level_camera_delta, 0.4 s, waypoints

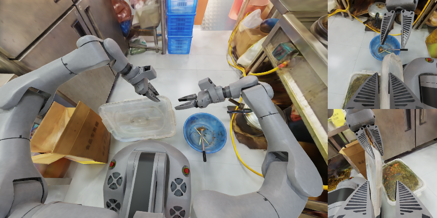R 63 586 359, -84 54 10, 32 33 89, 70. L -61 564 387, 47 88 -2, 6 -6 -100, 27. Camera 1208, -4 87 49, 100 4 0

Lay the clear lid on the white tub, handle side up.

R458516502504483474501 L500500500500500500473
